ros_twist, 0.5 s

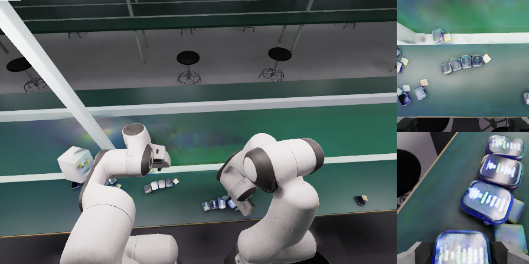R 254 -167 20, -17 33 -93, 90 44 -1, 50. L 329 233 314, 0 2 -100, -1 -100 -2, 78. Camera -113 35 1107, 63 -3 -78, -6 -100 -1

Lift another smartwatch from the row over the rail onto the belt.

right_twist: {linear: {x: 0.116, y: -0.025, z: 0.048}, angular: {x: 0.01, y: 0.01, z: -0.09}}
right_gripper: {position: 0.044}
left_twist: {linear: {x: 0.000, y: 0.000, z: 0.000}, angular: {x: 0.00, y: 0.00, z: 0.00}}
left_gripper: {position: 0.078}
